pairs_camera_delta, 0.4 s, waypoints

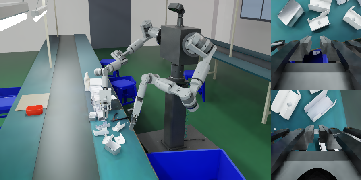R -229 201 1964, 2 100 -2, -100 2 -3, 12. L -26 242 1672, -26 91 33, 1 -34 94, 22. Camera 915, 0 -94 -34

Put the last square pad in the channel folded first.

R: position x=-2 y=-4 z=-1 rotation rx=-0.2 ry=-0.3 rz=+0.0 grip=-1 | L: position x=-1 y=+0 z=+0 rotation rx=+0.1 ry=+0.0 rz=+0.1 grip=+2
